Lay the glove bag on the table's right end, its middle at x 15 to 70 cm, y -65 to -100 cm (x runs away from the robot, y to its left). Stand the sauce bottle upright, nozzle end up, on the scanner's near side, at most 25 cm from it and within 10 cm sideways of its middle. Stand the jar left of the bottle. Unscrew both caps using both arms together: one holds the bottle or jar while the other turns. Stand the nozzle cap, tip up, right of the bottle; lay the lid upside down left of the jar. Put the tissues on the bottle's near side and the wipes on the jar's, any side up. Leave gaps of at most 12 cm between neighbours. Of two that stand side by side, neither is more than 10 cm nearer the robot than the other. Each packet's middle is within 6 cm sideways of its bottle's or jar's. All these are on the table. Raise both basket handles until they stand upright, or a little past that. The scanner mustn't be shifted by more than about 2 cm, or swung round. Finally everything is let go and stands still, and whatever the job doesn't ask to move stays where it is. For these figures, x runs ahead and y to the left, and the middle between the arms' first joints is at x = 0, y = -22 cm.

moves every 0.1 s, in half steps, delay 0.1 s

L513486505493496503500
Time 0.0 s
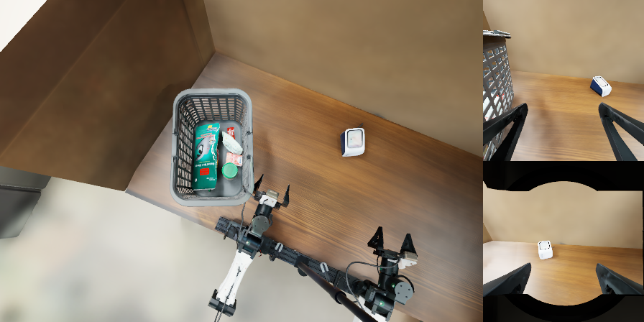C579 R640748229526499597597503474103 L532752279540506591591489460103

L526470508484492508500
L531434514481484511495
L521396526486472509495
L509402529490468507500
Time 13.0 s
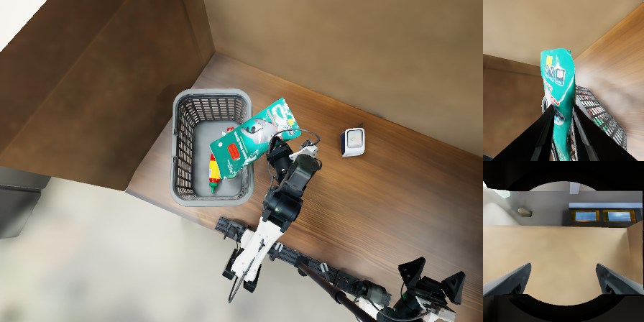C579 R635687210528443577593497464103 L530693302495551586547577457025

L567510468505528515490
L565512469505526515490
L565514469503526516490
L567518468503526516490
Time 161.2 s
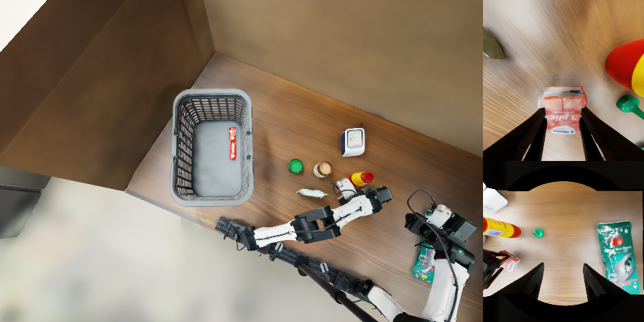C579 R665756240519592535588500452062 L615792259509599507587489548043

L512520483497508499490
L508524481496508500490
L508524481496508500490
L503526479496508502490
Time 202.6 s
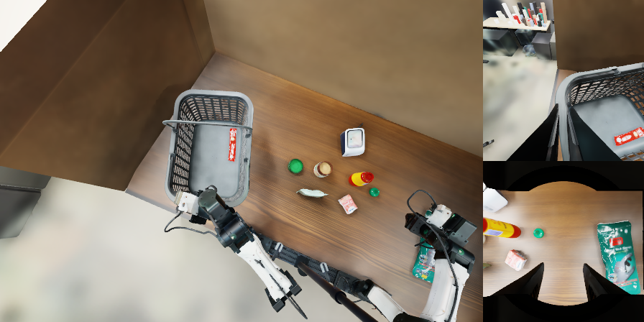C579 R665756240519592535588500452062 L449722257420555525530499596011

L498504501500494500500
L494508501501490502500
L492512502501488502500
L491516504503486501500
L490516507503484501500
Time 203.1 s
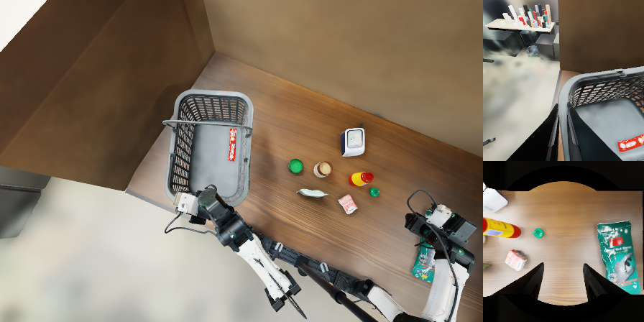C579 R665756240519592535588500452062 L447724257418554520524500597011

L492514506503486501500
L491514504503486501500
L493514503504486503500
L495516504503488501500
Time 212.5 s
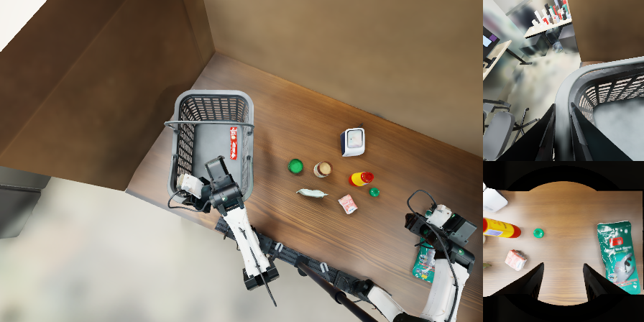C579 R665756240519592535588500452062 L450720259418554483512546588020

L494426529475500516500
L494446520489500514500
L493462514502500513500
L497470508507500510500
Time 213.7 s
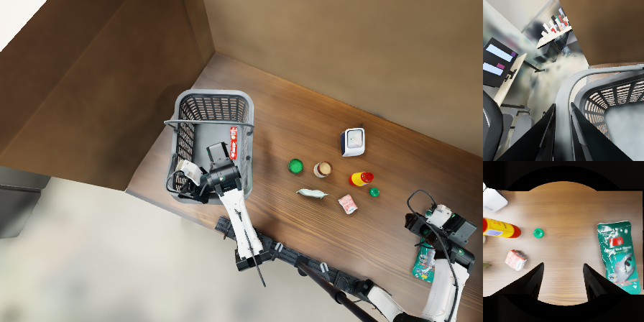C579 R665756240519592535588500452062 L449711264415548478510556582020

L498494496
L498494496
L498496496
L498496496
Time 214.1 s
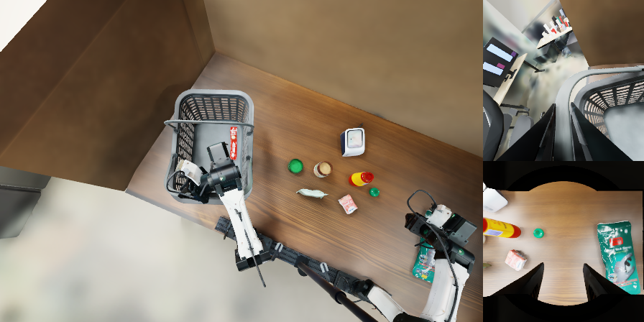C579 R665756240519592535588500452062 L449711264415547478510556582020

L498496496
L498496496
L498496496
L498496496
L498496496
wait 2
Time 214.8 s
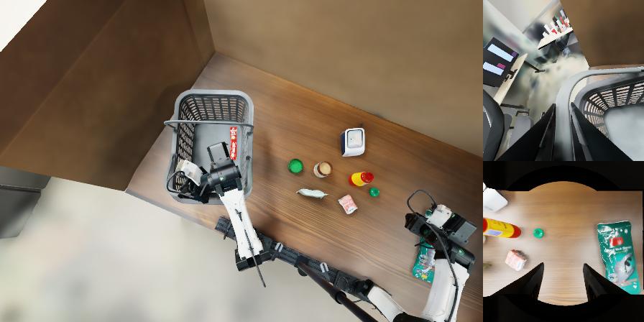C579 R665756240519592535588500452062 L449711264414546478509556582020

hold
L500500500500500500536
L500500500500500500536
L503508501499502494517
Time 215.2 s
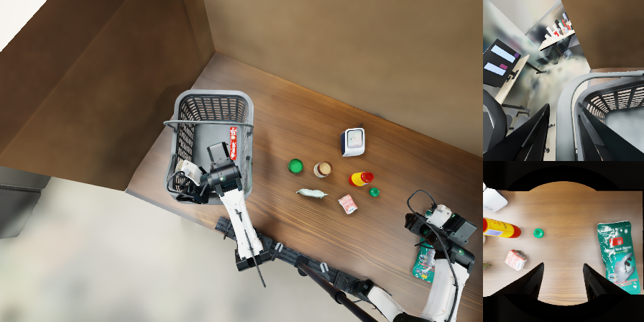C579 R665756240519592535588500452062 L448708263412542477505556583056

L506518504499502489500
L507520506498504487500
L507518506498504487500
L502520504507506486500
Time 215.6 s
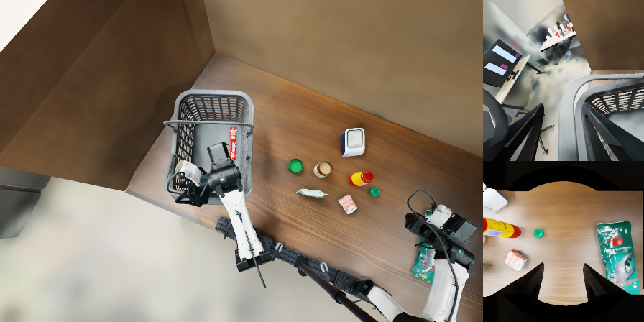C579 R665756240519592535588500452062 L449709263413544478507555583056

L498518501516506486500
L494522492525510482500
L492530488527512478500
L497536493527516474500
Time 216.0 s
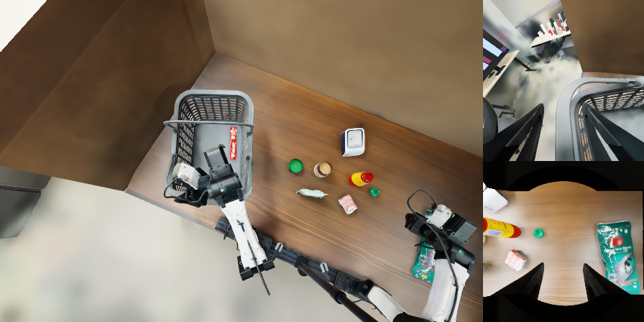C579 R665756240519592535588500452062 L447709263414551490511536593056

L501540502527520472500
L509542514528522469500
L514542520530522470500
L516538525533522471500
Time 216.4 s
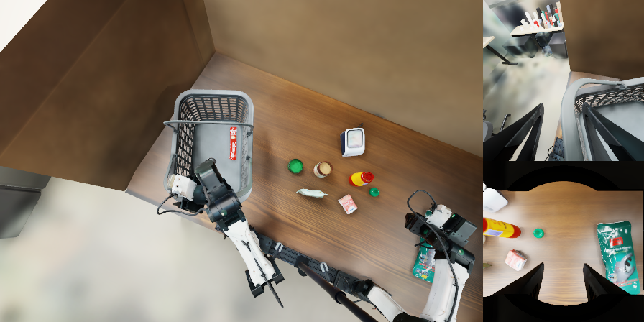C579 R665756240519592535588500452062 L447710262420559507520515597056

L517536527536520472500
L520534528537520471500
L521534530539522470500
L521534530542522471500
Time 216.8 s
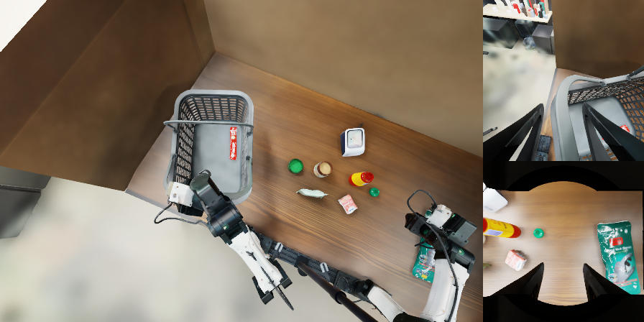C579 R665756240519592535588500452062 L448711263427563526526491596056

L523532534542522471500
L523530535542522471500
L524526537542522471500
L528498549528518476500
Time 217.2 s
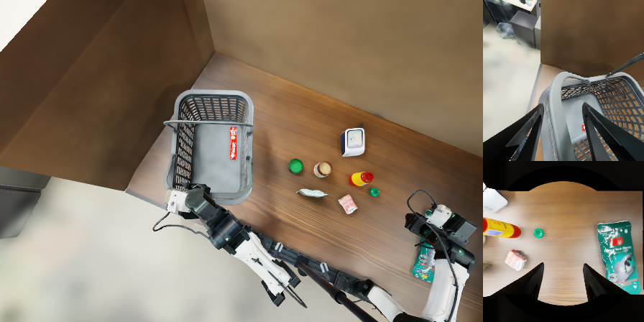C579 R665756240519592535588500452062 L450712265435561545531467589056

L531468561517514481500
L527444571509508487500
L526436574507504492500
L528444578506500495500
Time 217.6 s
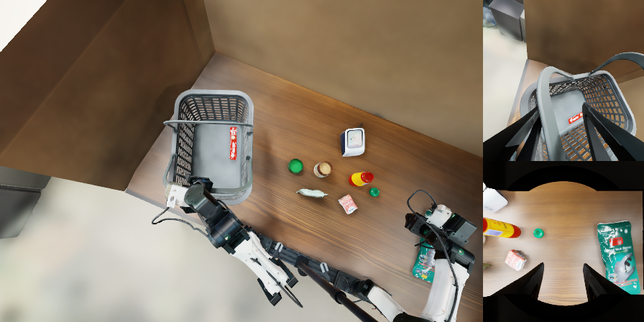C579 R665756240519592535588500452062 L455704275442562553535460585056

L525452577505496496500
L523462577503494496500
L520472579501492497500
L512484558501492497500
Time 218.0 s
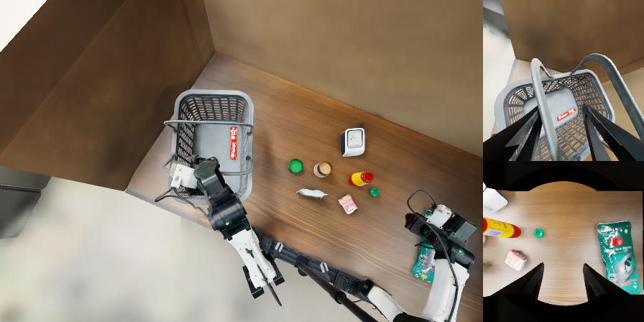C579 R665756240519592535588500452062 L460696288444562555537459584056

L509494562501492497495
L511496570501492497495
L510500564
L510508564
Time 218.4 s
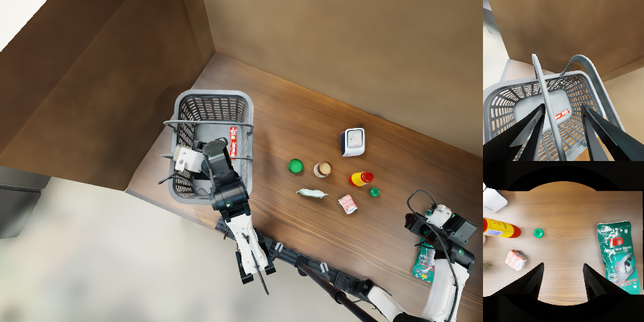C579 R665756240519592535588500452062 L463694298443562554535458584052

L510508564
L507508552
L502510532
L500508513
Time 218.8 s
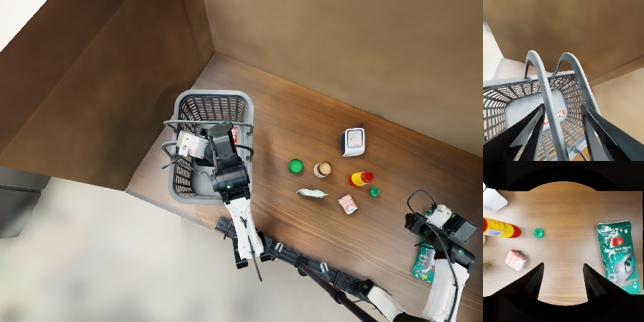C579 R665756240519592535588500452062 L464694305443562554534458584051

L501506511
L501506511
L501506511
L504500494
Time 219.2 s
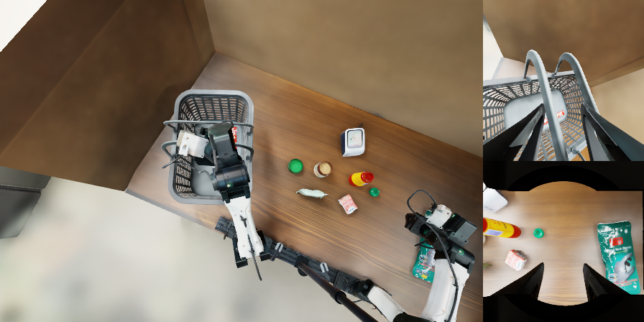C579 R665756240519592535588500452062 L464694305442562553533458584051

L506494475
L516460459499500503500
L526424448503500505500
L519408438510498522500
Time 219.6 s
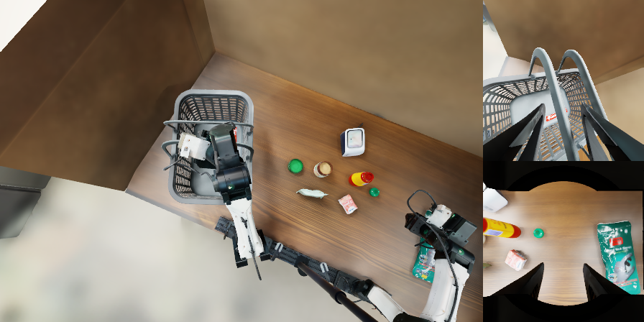C579 R665756240519592535588500452062 L467689299443563552534460585051

L508428432510494535500
L499454432505492538500
L494462427502490537500
L489480450497492526500
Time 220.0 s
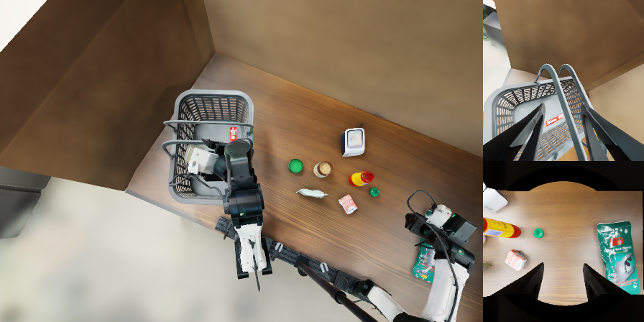C579 R665756240519592535588500452062 L469678289433548557539458582051

L488498475492494517500
L491510495489498510500
L496514502489500505500
L499512503493502503500
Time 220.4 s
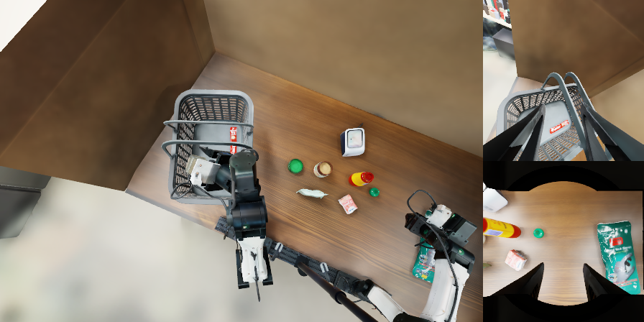C579 R665756240519592535588500452062 L468676286429544555539460583051

L499512503493502503500
L499510503495502503500
hold
hold
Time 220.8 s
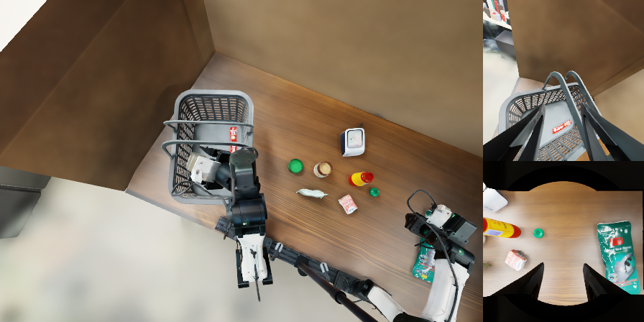C579 R665756240519592535588500452062 L468678287429545553540464584051

L500498496
L500498496
hold
hold
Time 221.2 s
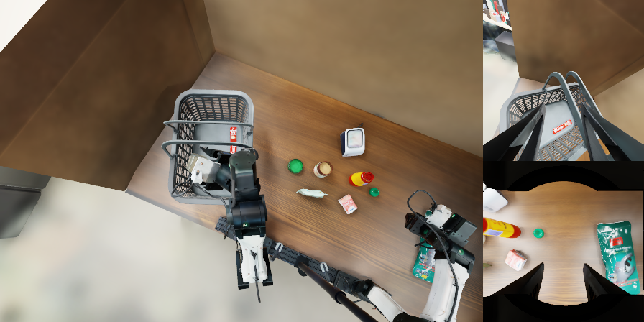C579 R665756240519592535588500452062 L468677286428544554540463584051

hold
hold
hold
hold
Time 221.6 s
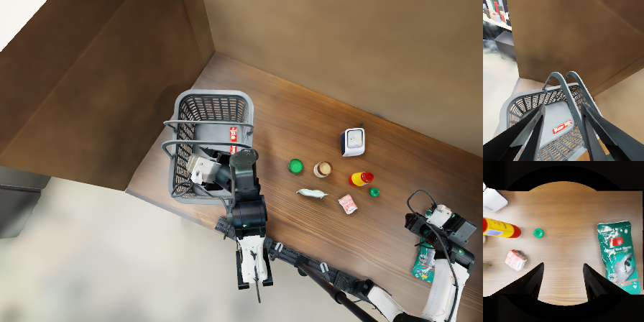C579 R665755240519592535588500452062 L468677286428544554540463584051

hold
hold
hold
hold
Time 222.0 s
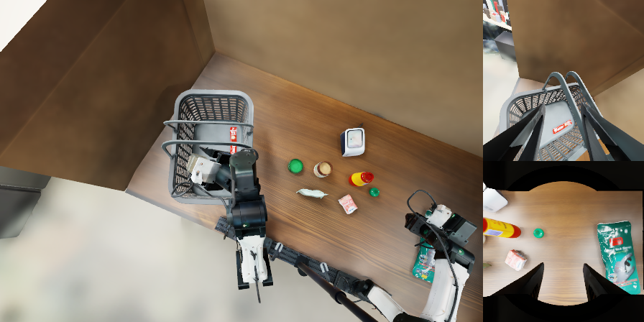C579 R665755240519592535588500452062 L468677286428544554540463584051

hold
hold
hold
hold
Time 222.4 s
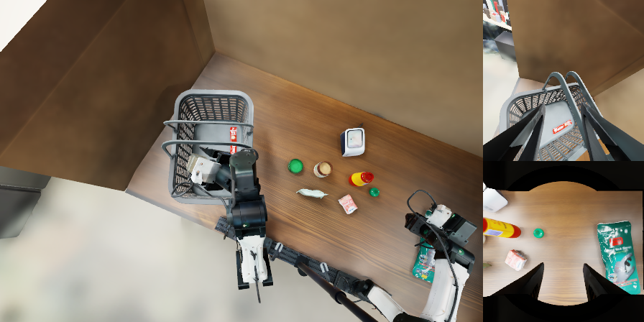C579 R665755240519592535588500452062 L468677286428544554540463584051

done
